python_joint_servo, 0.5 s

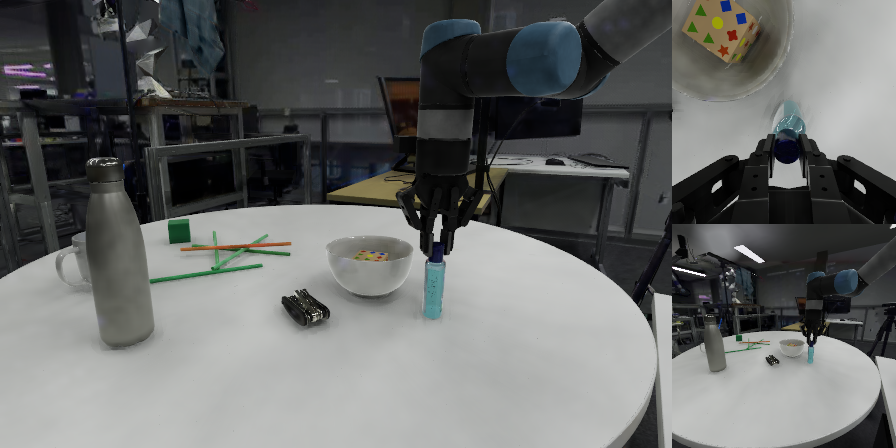R joints -196 -87 126 -129 -90 25, 448 12 119, 0 0 -100, -65 -76 0, 21. Camera 223 583 304, 57 -78 -25, -81 -59 0
arm.servo_j([-3.418, -1.519, 2.195, -2.245, -1.572, 0.429])
arm.gripper.move(0.021)

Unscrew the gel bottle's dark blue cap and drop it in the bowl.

arm.servo_j([-3.417, -1.507, 2.199, -2.258, -1.572, 0.428])
arm.gripper.move(0.000)
